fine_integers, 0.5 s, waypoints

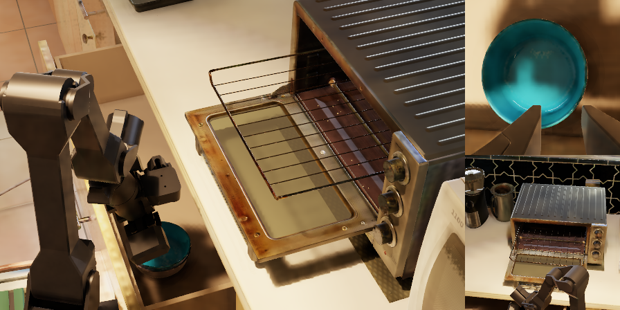R 141 254 -50, 31 29 -90, 11 -96 -27, 19. Camera 73 -652 902, 17 73 -67, 97 -23 0
14086,25444,-4956,-28084,-988,-4750,1930

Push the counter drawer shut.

5411,23581,877,-28035,-723,-5893,0
